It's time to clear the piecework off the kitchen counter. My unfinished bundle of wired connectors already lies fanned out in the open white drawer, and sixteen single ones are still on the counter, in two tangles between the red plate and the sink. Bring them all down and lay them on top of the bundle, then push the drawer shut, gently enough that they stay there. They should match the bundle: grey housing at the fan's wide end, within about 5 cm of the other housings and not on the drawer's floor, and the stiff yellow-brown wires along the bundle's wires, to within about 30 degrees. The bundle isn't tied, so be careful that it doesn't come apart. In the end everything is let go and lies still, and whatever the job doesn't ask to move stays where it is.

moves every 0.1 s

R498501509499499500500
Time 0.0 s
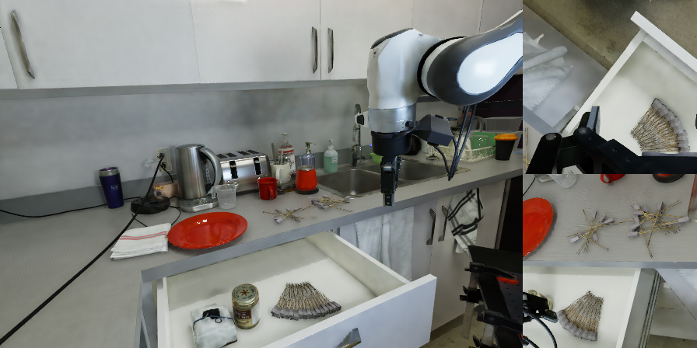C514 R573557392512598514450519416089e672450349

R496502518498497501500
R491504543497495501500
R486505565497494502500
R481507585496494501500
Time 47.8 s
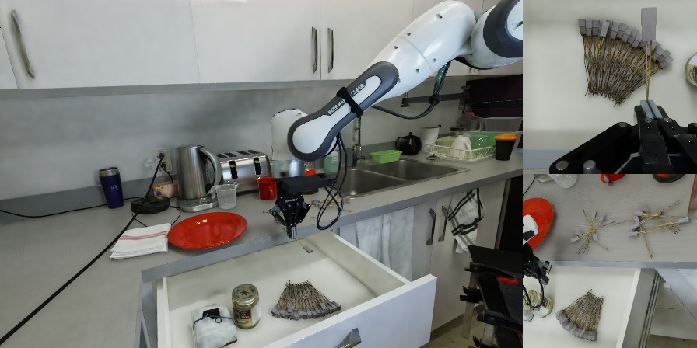C514 R516592413500599488406496466001e616474381

R517561498500551494498
R513564504500534496498
R509566507501521498498
R506562508502511499498
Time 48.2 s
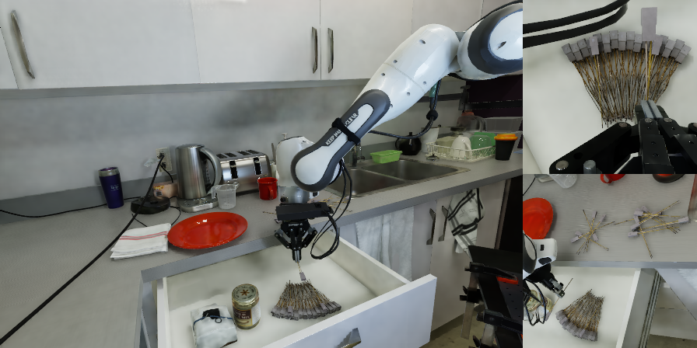C514 R518611412500599487400500497001e610480381

R504557508502507499498
R503548508502505499498
R500541508501504500498
R499533508501504500498
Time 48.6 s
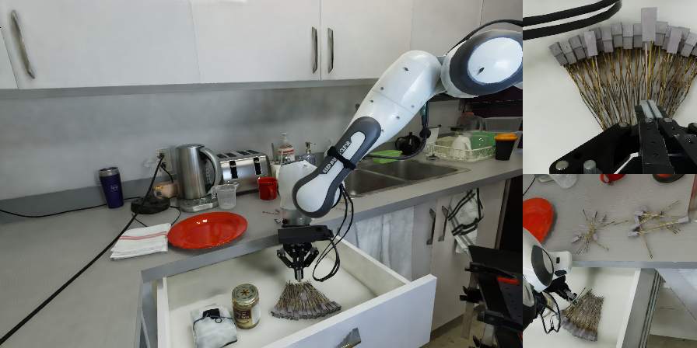C514 R519626413501599487400501499001e605488384

R499528508501503500498
R500520508502503500498
R500515507502503500498
R501511506502503500498
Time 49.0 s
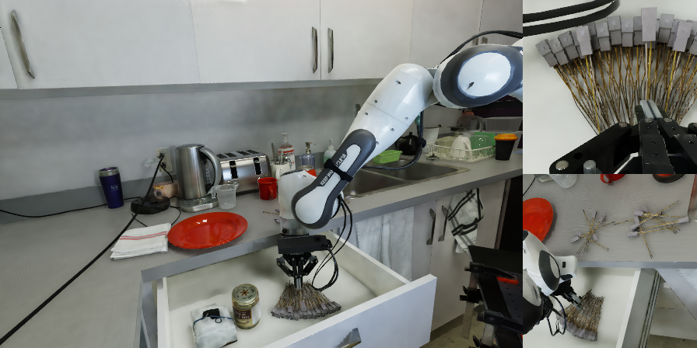C514 R519632413501599487400501500001e603493385

R502510506
R502509506
R502508505
R502506505
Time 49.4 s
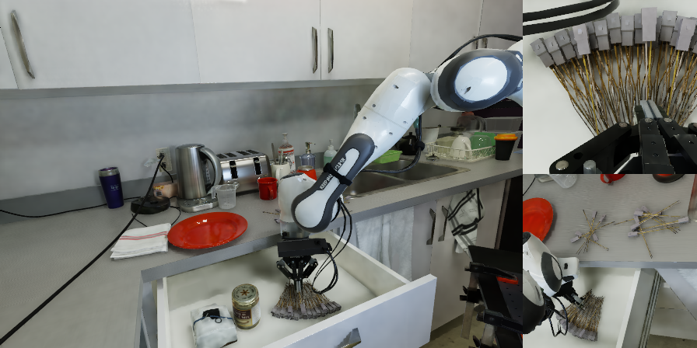C514 R519634413501599487400501500001e602494385

R502503505
R502502505
R502501505
R503501504
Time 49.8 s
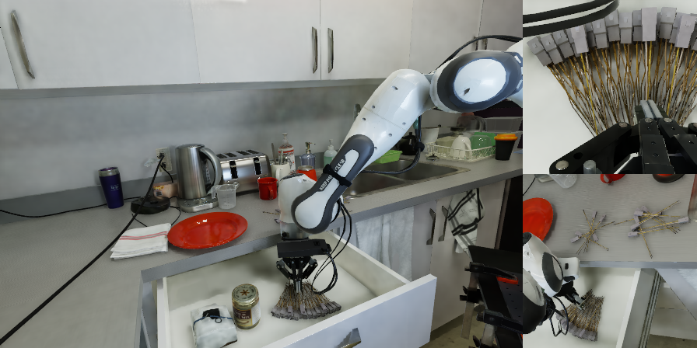C514 R518635414500599488400500501001e602495385

R503501503
R503501501
R503500500
R502500499
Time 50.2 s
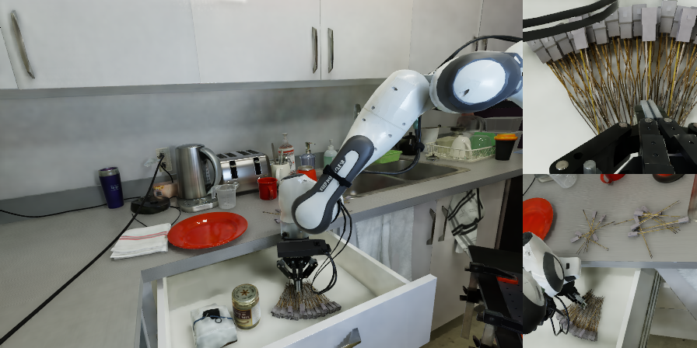C514 R519635415500599488400501503001e602495385

R502499499
R502499499
R502499499
R502499500
R502499500
R501498500
R501498500
R501498500
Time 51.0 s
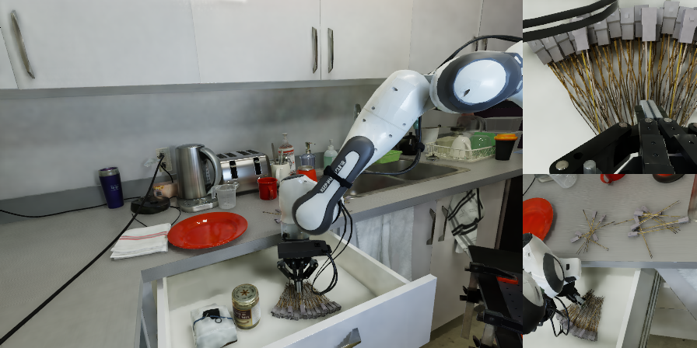C514 R519635415500599489400501503001e602495385

R501498500499499500518
R501497500499499500518
R501496500499499500516
R501494500499499500507
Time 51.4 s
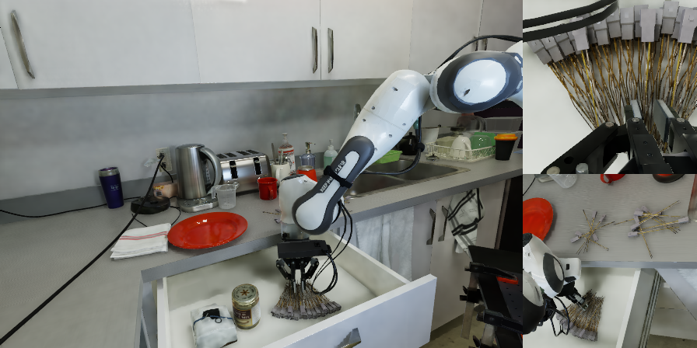C514 R519635415500599489400501503019e602494385

R501486499
R502479499
R503459499500499500500
R504441498500498499500
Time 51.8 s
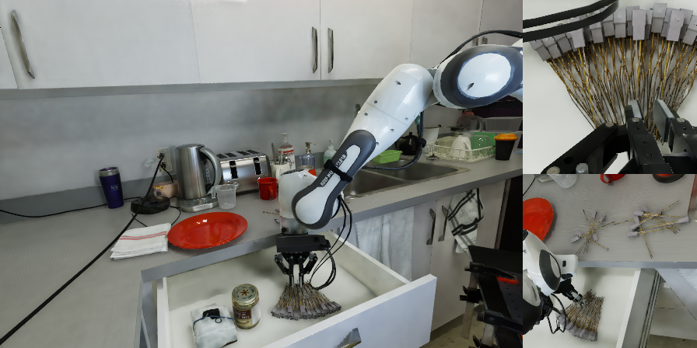C514 R517629415498599489400499503019e604491384

R506422497501497499500
R508410497501496498500
R511405502502496497500
R513406508503496497500
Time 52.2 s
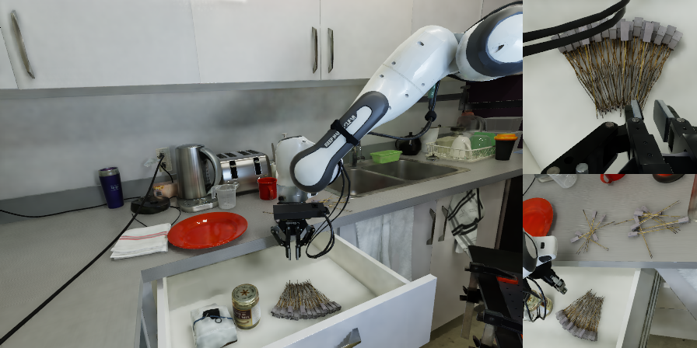C514 R516604416497599490400497500019e611479381

R513415525503496497506
R512424539504496497506
R510443559503496497509
R505459575503495497500
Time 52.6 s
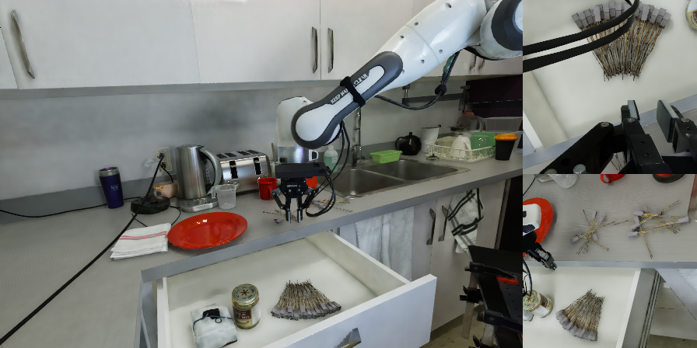C514 R519581427498600494400498498027e619471380

R502479587503494497507
R498493593503494497500
R494508594503494497505
R491517594502494497500
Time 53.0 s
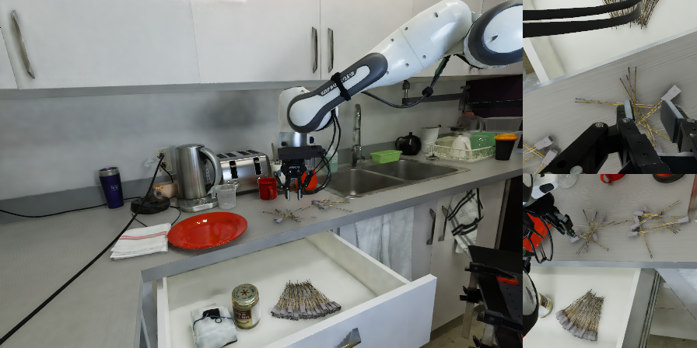C514 R522575453498600497400498495034e618476388

R489527586502494497500
R488533579502494497500
R488539560502495498500
R488542545502495498500
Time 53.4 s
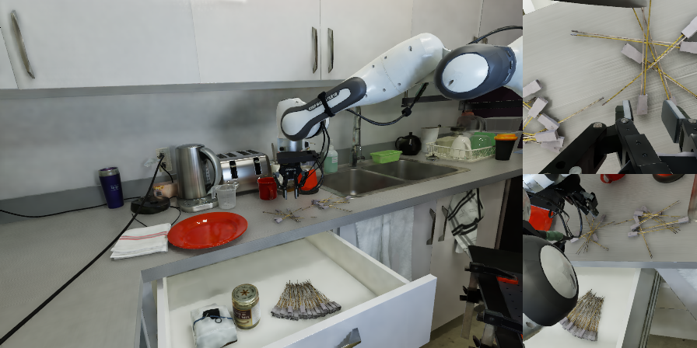C514 R521583473499600499400498492035e613489398

R490536528501496498500
R491528517501497498500
R492517511501497498500
R494508509
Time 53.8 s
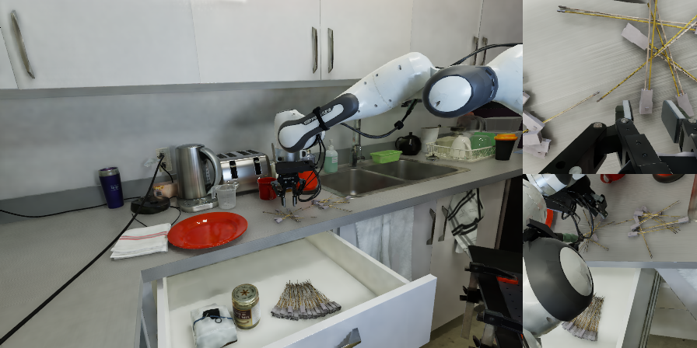C514 R520591477499600500400499491035e610497401

R495504508
R497502507
R498503506
R498503506
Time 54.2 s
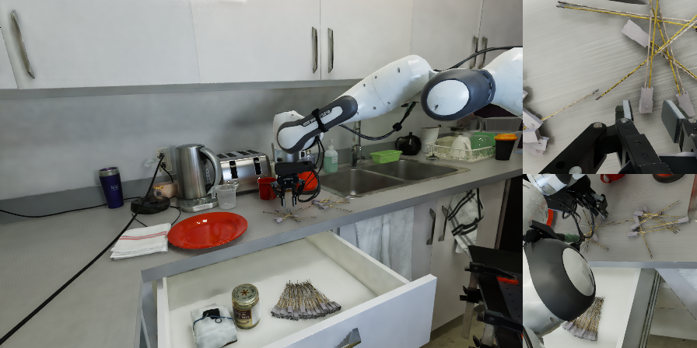C514 R520592478501600500401501489035e609499402

R496501505
R496497505
R497495503
R498495501
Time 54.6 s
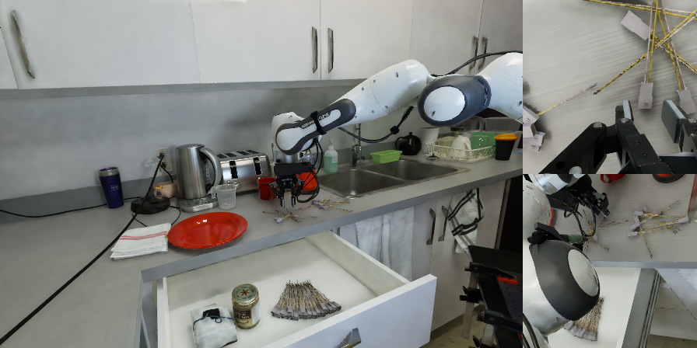C514 R519592479501600501401501488035e609501403

R499497499
R500499498
R501500498
R501500498
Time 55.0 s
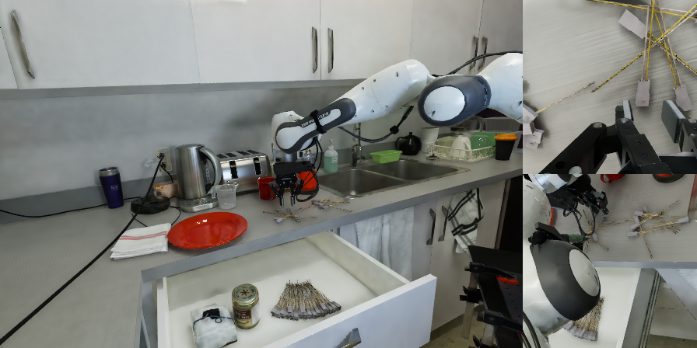C514 R518591479501600500401501488035e609501403

R501500498
R501500499
R502500499
R502500499
R502500499
R501500499
R501500498
R501506497
R502511497
R501512498
R499510500
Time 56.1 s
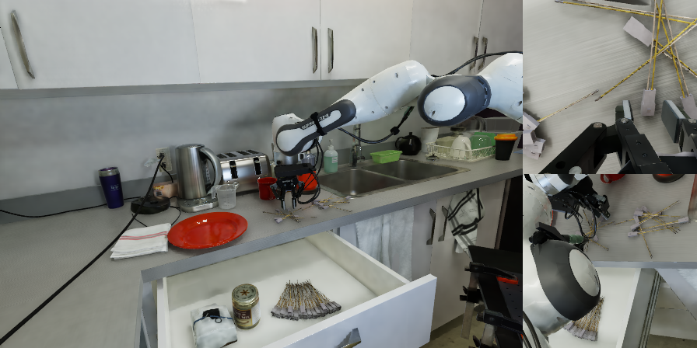C514 R520594478502600499401502488035e609501403

R497506502
R496504503
R495503504
R495502504
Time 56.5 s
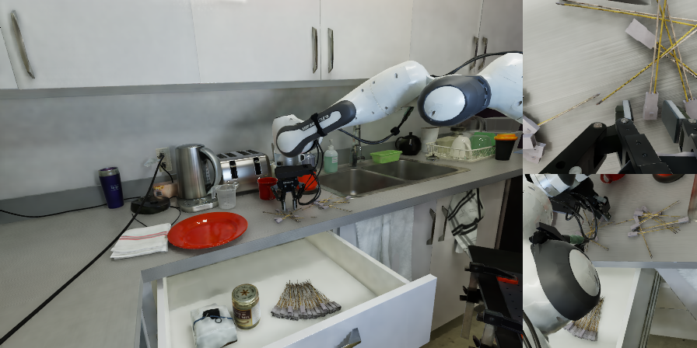C514 R520595478502600499401502488035e609501403

R495502504502500502488
R495502504502500502488
R496502504501500502476
R498502503501500501485
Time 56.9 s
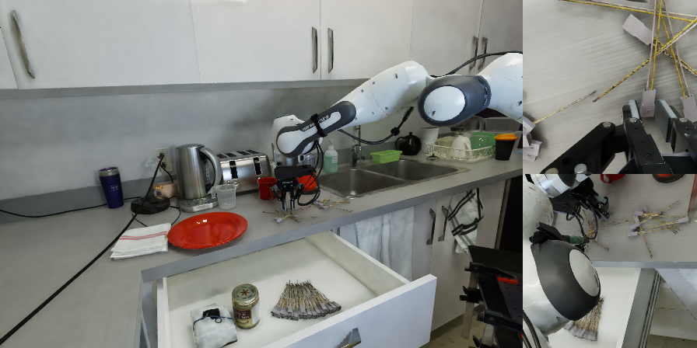C514 R519595479501600500401501488018e609502403

R498501502500500501477
R499501501500500500486
R500497501500500500489
R500493501500500500489
R500483501500500500489
R500473501
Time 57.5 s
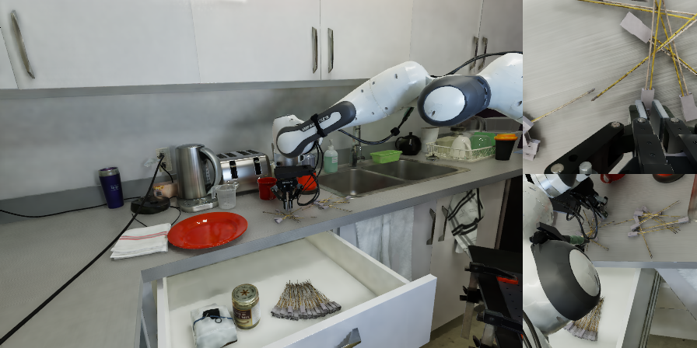C514 R519594479500600501401500488011e609501403

R500461500
R502453499
R504456497
R505464497
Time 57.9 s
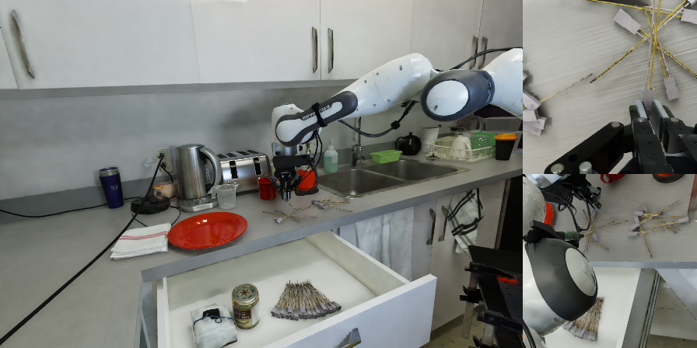C514 R517584480499600502401499488011e610499402

R506477496
R506487497
R506492497
R505493497
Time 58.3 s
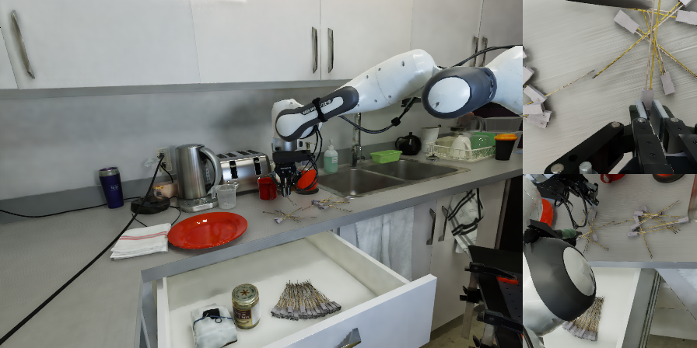C514 R518581480499600502401499488011e610498402

R505493496
R505493496
R504493497
R502494498
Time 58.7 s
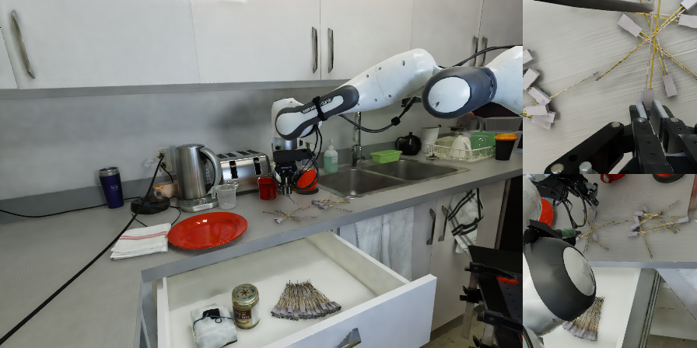C514 R519580479500600500401500488011e610497402

R501496499
hold
hold
hold
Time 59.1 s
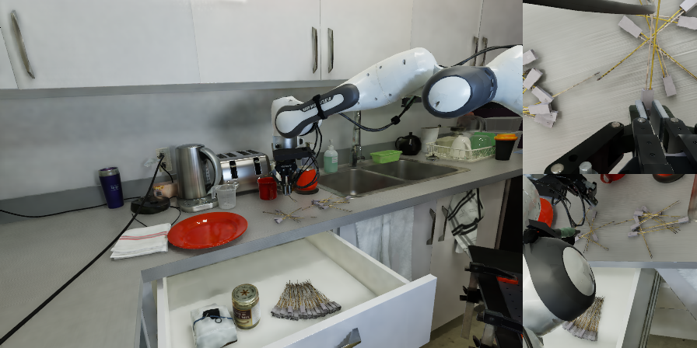C514 R519579479501600500401501488011e610497402

hold
R501501495499486500490
R501501490499472500490
R502501477498457501490
R505501465497448501490
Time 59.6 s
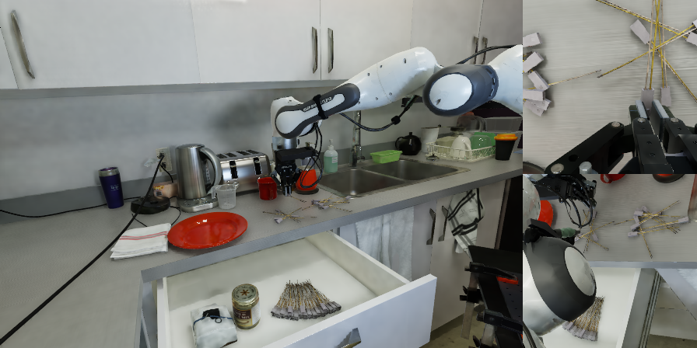C514 R518580476501600499408501461011e611496402

R507500450497442502490
R508499439497438502490
R511499430498434503490
R513499426498431504490
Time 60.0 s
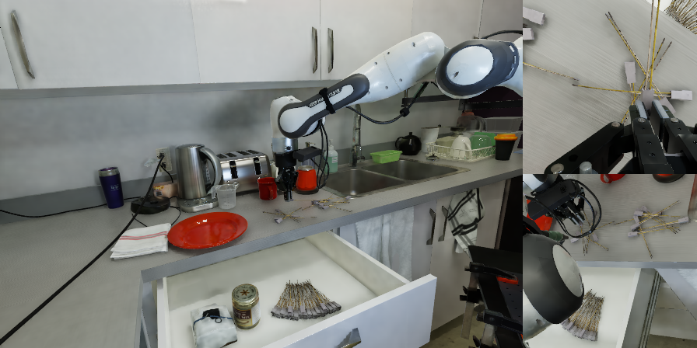C514 R518580460502600495448497415011e615486398

R516500426498430505490
R518500427498429505490
R519501429498428506490
R518501430498428507490
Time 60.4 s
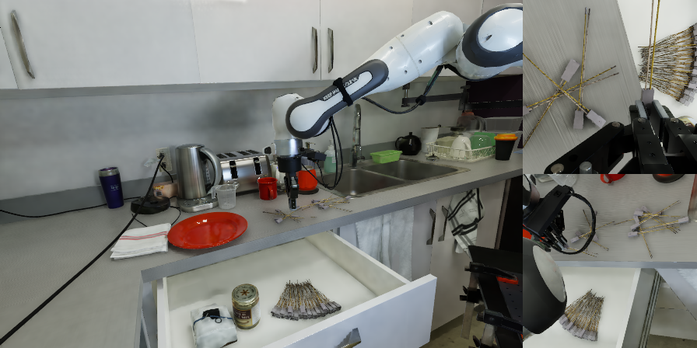C514 R520579438502600492518492402011e621476393

R518501431498429507490
R517501432498430508490
R516503433499433508490
R515504433499435509490
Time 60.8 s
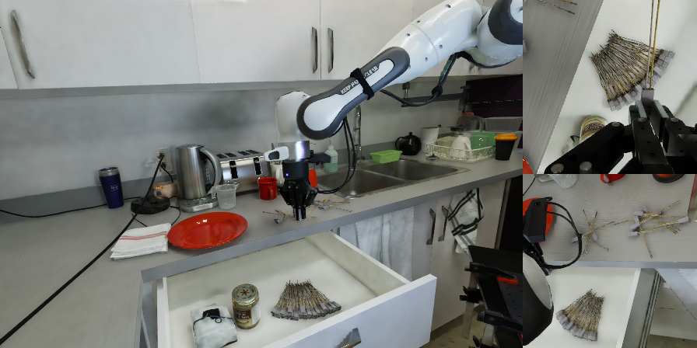C514 R522579417503599489578491438011e626469388

R515510435499439509490
R514516437499442509490
R513530446499451508490
R511542455499460508490
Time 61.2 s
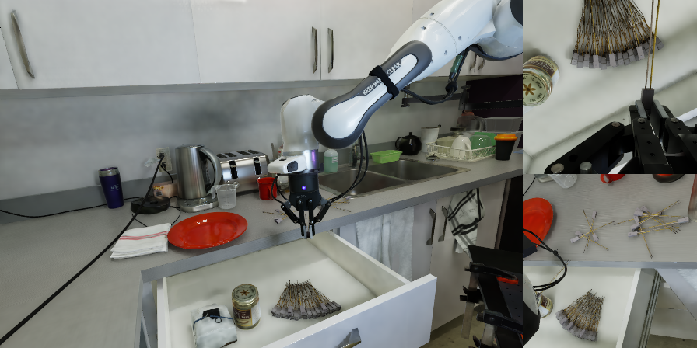C514 R525584397504599488599495490011e628466385

R509556473500475506490
R505566487500486505490
R500573496499494504490
R496577500499497503490
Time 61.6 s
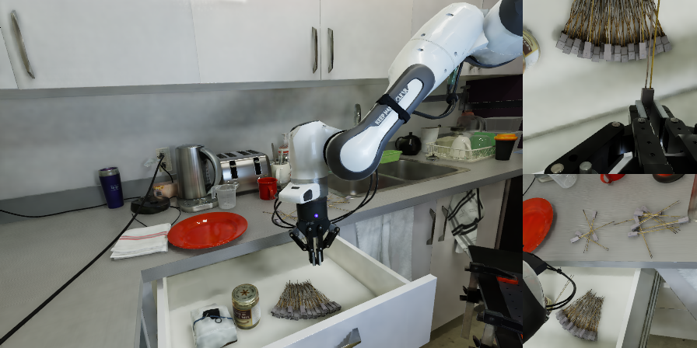C514 R528600392503599489600497506011e625470388

R494574502499499503490
R492570502499500503490
R490561502499501503490
R488553502500501503490
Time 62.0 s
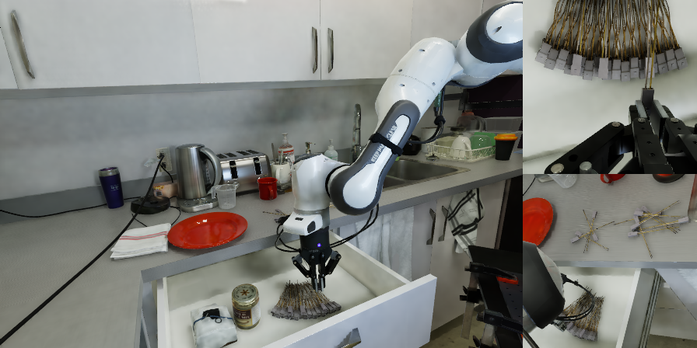C514 R529619393503599488600498508011e618479393

R487544502500501503490
R488538501500501503490
R488529501501502503490
R489523501501502503490
